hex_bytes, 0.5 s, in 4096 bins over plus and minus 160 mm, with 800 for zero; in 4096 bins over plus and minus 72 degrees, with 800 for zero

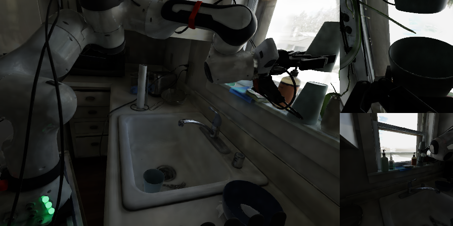R 461 9 540, 97 -26 -2, 0 -5 100, 81. Camera 483, 5 42 91, 99 -11 0

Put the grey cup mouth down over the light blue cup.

85A7FD89E80480080586E
